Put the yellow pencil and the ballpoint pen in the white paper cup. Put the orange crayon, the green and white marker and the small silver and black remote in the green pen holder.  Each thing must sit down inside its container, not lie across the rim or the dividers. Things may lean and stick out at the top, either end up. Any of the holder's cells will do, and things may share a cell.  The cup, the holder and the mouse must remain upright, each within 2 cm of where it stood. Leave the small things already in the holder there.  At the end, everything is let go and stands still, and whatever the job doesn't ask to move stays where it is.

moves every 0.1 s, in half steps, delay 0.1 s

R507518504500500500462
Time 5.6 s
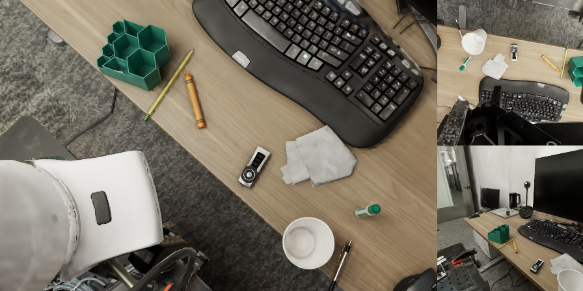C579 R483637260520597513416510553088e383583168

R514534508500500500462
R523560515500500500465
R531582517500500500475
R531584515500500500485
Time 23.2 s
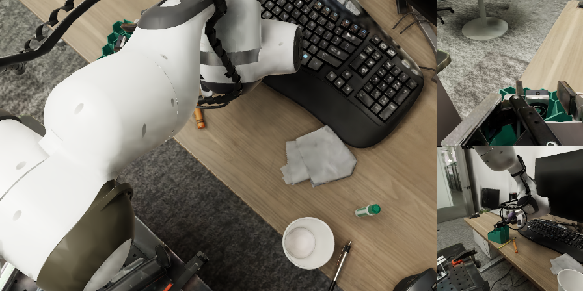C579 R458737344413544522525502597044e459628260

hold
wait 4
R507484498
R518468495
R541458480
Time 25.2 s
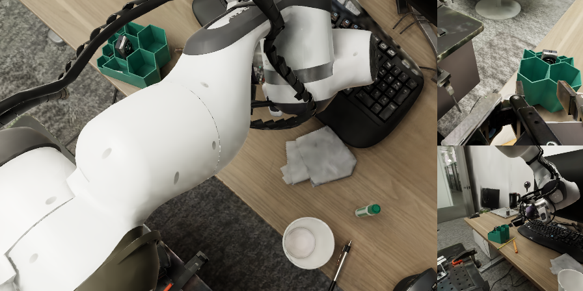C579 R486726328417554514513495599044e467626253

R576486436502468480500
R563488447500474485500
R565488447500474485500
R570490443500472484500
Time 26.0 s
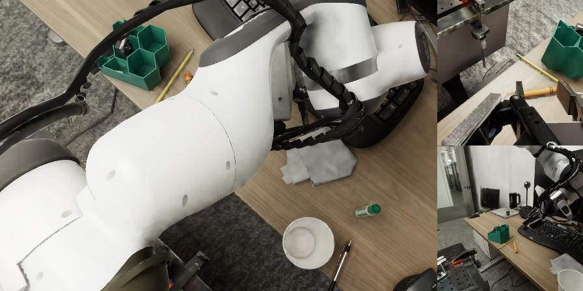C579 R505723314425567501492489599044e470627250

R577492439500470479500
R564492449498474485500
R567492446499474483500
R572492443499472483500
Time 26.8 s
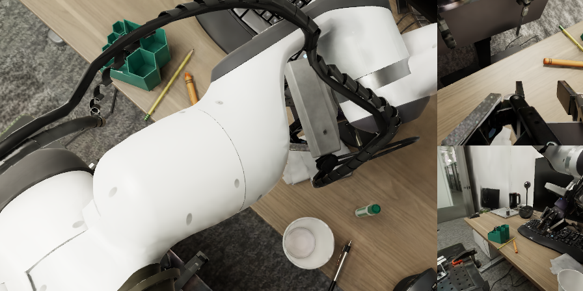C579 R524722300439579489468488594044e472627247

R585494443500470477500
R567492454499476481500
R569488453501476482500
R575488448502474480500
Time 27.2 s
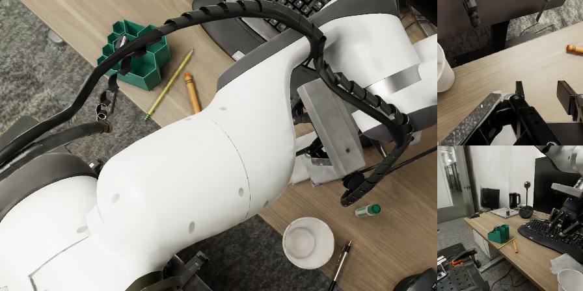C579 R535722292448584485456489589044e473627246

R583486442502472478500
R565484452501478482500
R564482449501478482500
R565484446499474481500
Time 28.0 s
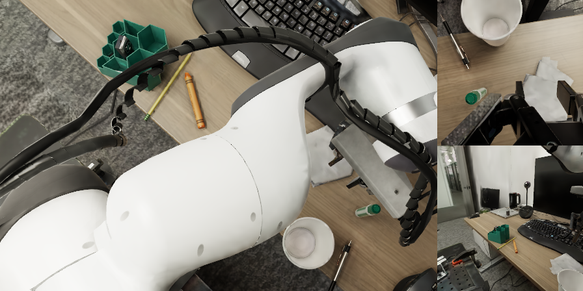C579 R557723279469593480436495577044e475625242

R559492444499482487500
R556492447499484487500
R547498457498488491500
R536504467495490495500
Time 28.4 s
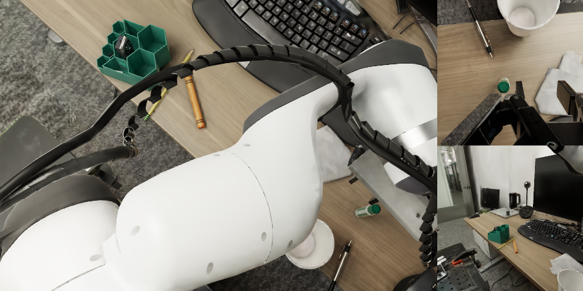C579 R565724273475595481432497573044e476625240

R528508475495492496500
R528510481495494496500
R529510487495494496500
R530508488495494496500
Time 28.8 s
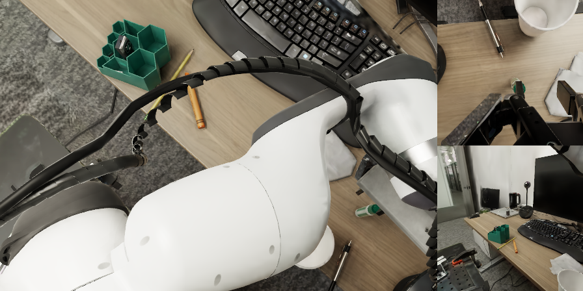C579 R568725268476595481430497572044e478626239

R530506490495496496500
R528506489495496496500
R526504491495496496500
R519500493494496498500
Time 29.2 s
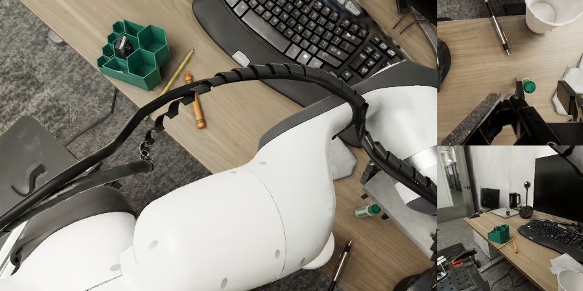C579 R571727267477595481430497572044e479629238

R516498496494494498500
R511494497494494498500
R509494498494496498500
R507492498494496498500
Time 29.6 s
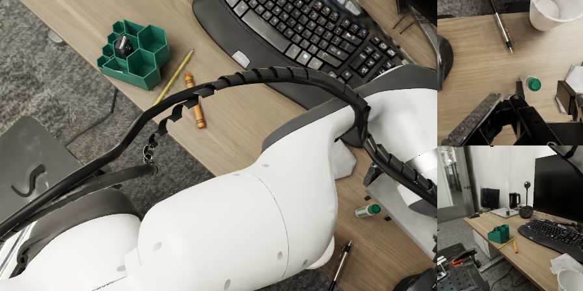C579 R572728267477595481430498571044e480631238

R507492496494496498500
R505494497494496500500
R501496498
hold
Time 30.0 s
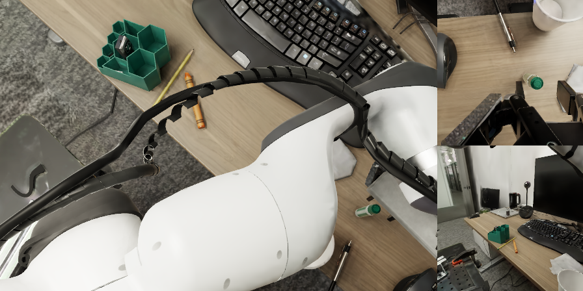C579 R573727266478595479429499571044e480631238

hold
hold
hold
hold
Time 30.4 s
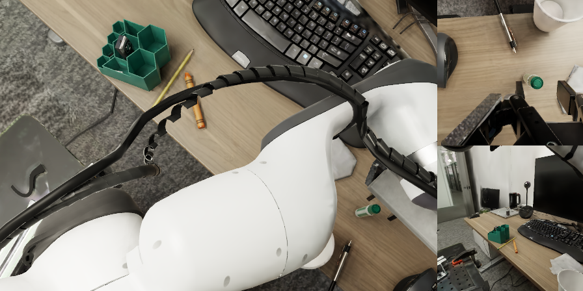C579 R573727267478595478428500570044e480633238

hold
R501518502
R504540509
R506556510
R506568510
R506562508
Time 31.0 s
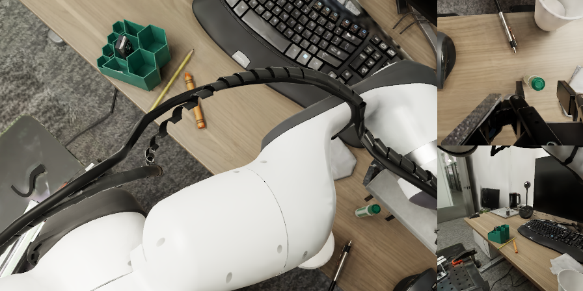C579 R573732267477595477428500569044e481636238

R508552508
R510536509505504495500
R510524509505504495500
R506514508505504495500
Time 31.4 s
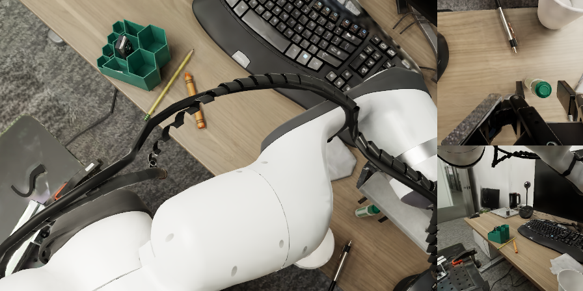C579 R572739266477594475427500569044e482641239

R502508509505504495500
R502506509505504497500
R498506508505504497500
R498504508505504497460
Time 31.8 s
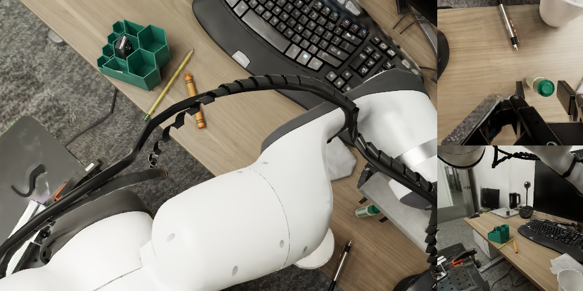C579 R573740266478594475427501569044e482641239

R498504508505504497460
R498504508505504497460
R496504507504504499469
R494502507504504499479
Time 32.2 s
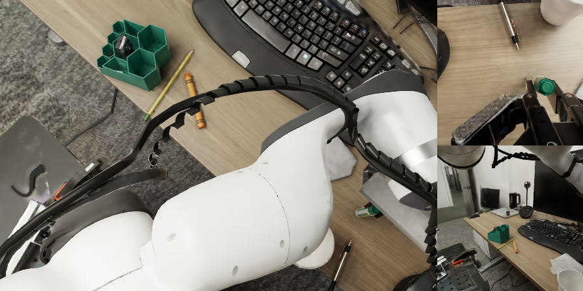C579 R573740266478595476427501569020e482641239

R494502507504504499482
R494502507504504499482
R494502507504504501482
R495502505
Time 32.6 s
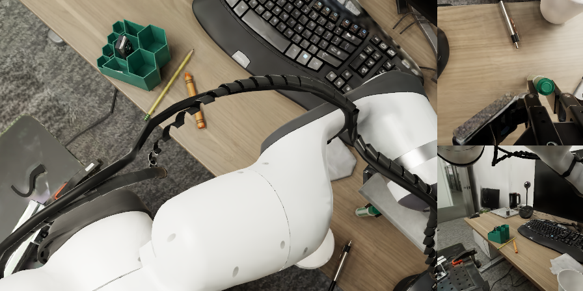C579 R573740267479595477428501569018e482640239

R495502503
hold
hold
R490484506
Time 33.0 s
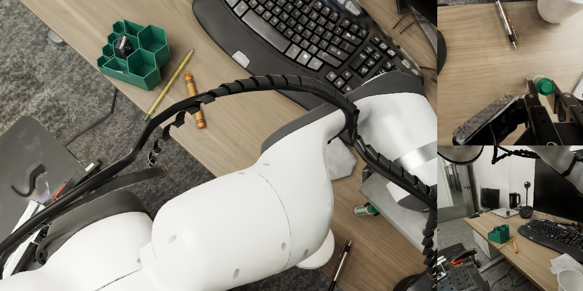C579 R573740267478595478428500570018e481639239

R484468512
R465454528
R449442540
R450446536
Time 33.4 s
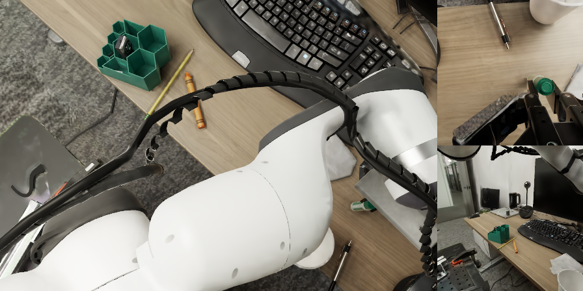C579 R570738270477595479429498570018e480636239

R439450539
R435454538
R430456541
R428456542
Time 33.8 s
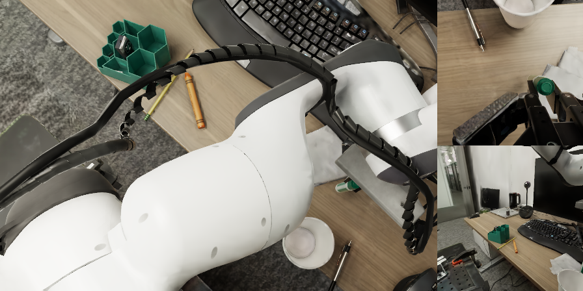C579 R562732278477595479429498570018e475627243

R425456543
R427456544
R452464524
R454464524
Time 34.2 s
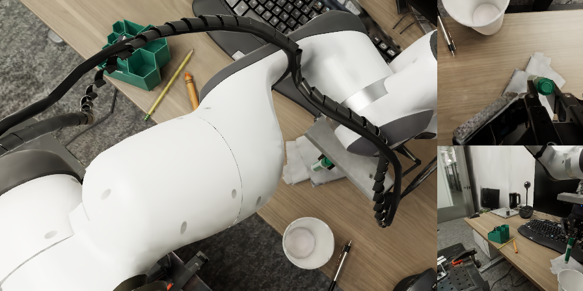C579 R550728287476595479429497570018e469619246

R453466526
R447464535
R462470525497500495490
R459468528497500495490
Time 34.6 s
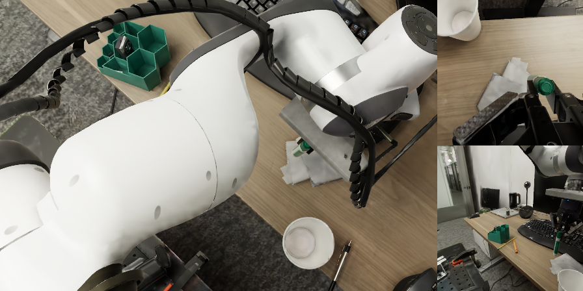C579 R542725292476595479429497570018e465614247

R456466529497500495490
R450464538497500495490
R466470526497500495490
R465470530498500493490
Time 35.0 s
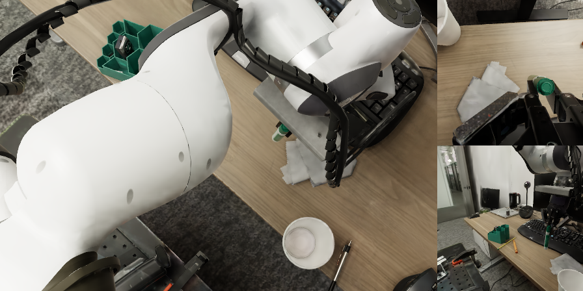C579 R531722300475595479429497570018e460610248

R462470531498500493490
R454468539497500495490
R470472527497500495490
R466470532497500495490
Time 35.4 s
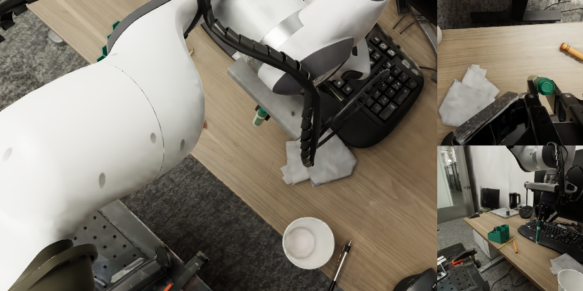C579 R523720307476595479429497570018e456606249

R464470533497500495490
R453468541497500495490
R469472529497500495490
R466472532497500495490
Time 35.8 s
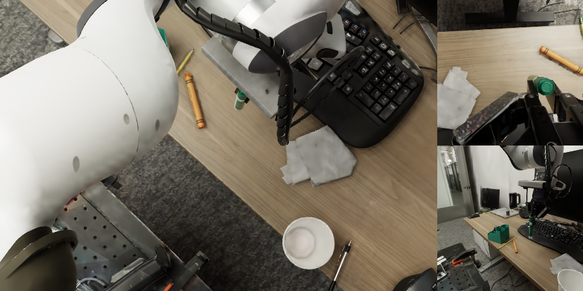C579 R514718313476595479428497570018e452604251

R464472533497502495490
R455472541497502495490
R471474529497502495490
R466474534
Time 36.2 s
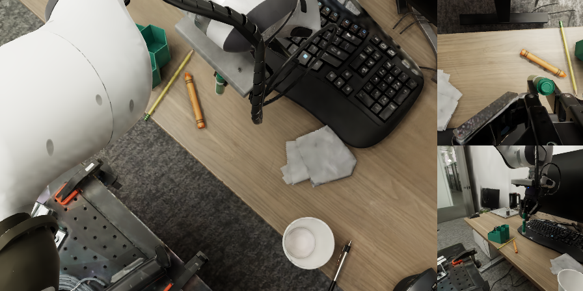C579 R505716320476595479429497570018e449603252

R463474537
R455474543
R470476531
R467476534
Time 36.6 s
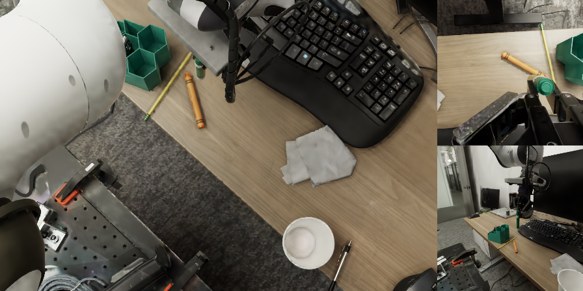C579 R496715327477595479429498570018e445602253

R464476540
R454476547
R469478537
R467480543
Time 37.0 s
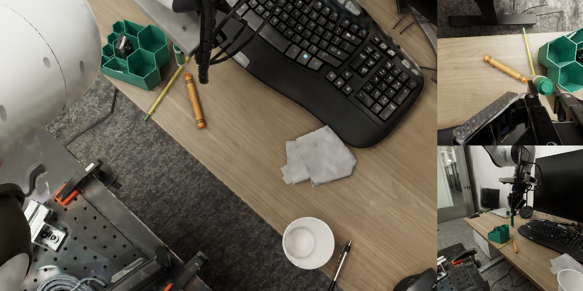C579 R487714333477595479428498570018e442602255

R469482543
R471482546
R473484544
R483494539
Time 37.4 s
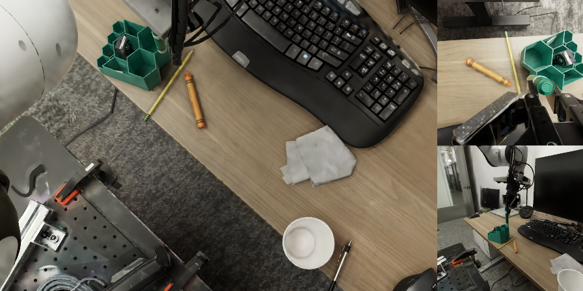C579 R479713339477595479428498570018e440602256

R493500533
R501506527
R508508525
R510508524
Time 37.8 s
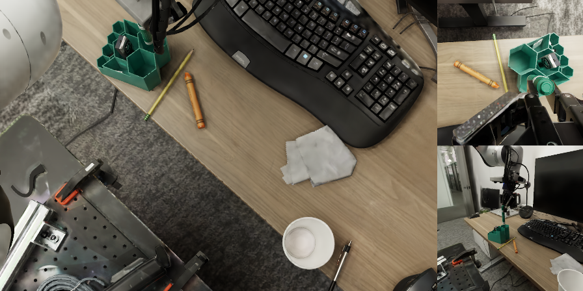C579 R473713342477595479428498570018e438602257

R512508524
R511506526
R511506526
R514504525
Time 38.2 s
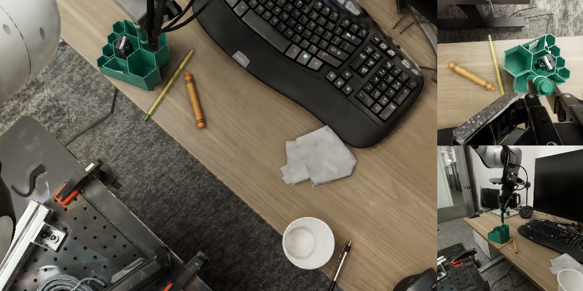C579 R471714344477595479429498570018e438603259

R519502522
R522500519
R524498517
R525498515
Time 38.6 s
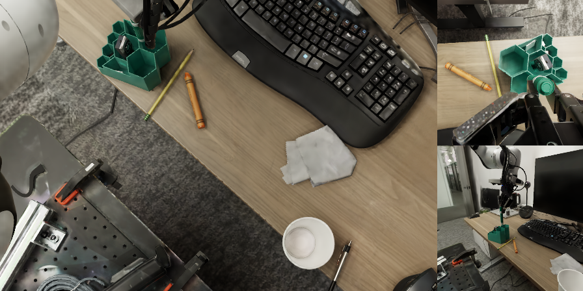C579 R470715344477595478428499570018e437604259

R525498515
R523496513
R520494512
R513490512
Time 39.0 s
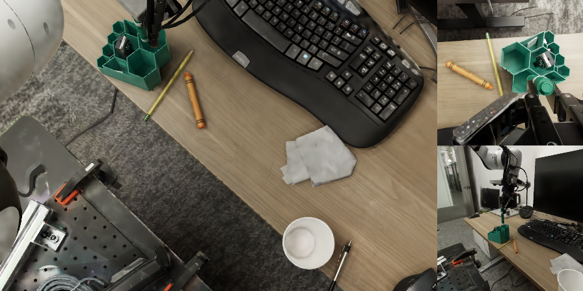C579 R472716345477595478429499570018e438606260

R507488510
R501490504
R498494501
hold
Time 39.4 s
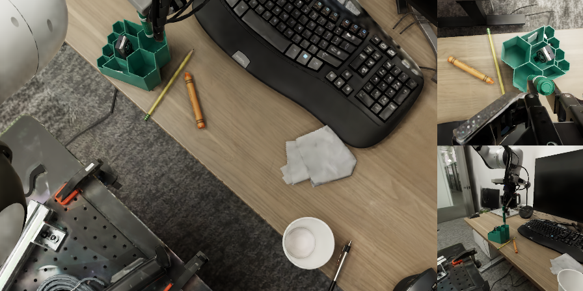C579 R474715347478595478429500571018e438607261

R497500497
R499502496
R499502496
R499502496
R499502496
R499502496
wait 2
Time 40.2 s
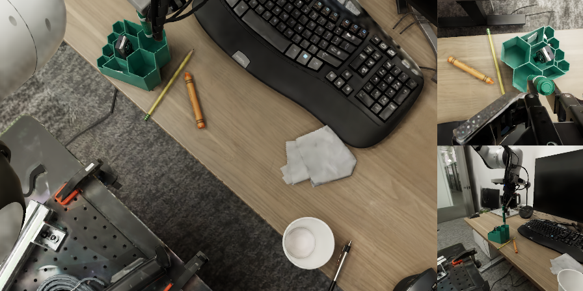C579 R473715347478595478429500570018e438607261

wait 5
R502506499
R503516497
R504536499
R504550501
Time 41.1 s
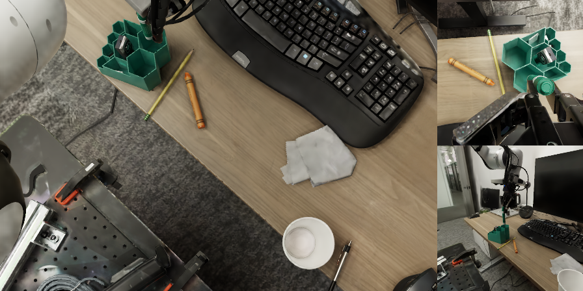C579 R473716346478595477429500571018e438607261

R505566504
R505576505
R504578507
R504576509
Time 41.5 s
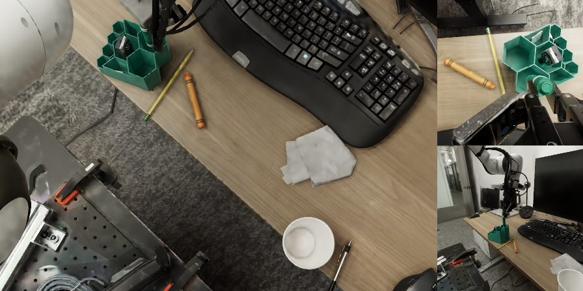C579 R473722345478595477430501571018e439609262

R504564509
R503554511
R503542511
R503532513
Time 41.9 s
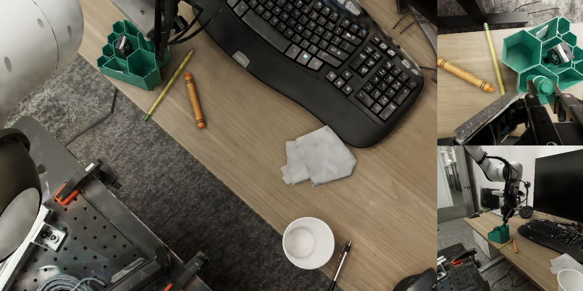C579 R473732345478595477430501571018e439613265

R503522513504496501526
R503514513504496501526
R503510513504496501526
R503508513504496501517
